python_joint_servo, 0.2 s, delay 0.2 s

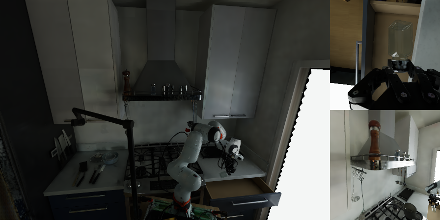R joints -34 25 -9 -112 4 128 20, 418 -395 104, -14 9 -99, 91 41 -9, 35. Camera -803 -41 1051, 94 20 -29, 21 -98 1
arm.servo_j([-0.592, 0.443, -0.164, -1.953, 0.073, 2.242, 0.353])
arm.gripper.move(0.035)

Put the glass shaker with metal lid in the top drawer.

arm.servo_j([-0.712, 0.688, -0.144, -1.699, 0.204, 2.164, 0.244])
arm.gripper.move(0.000)
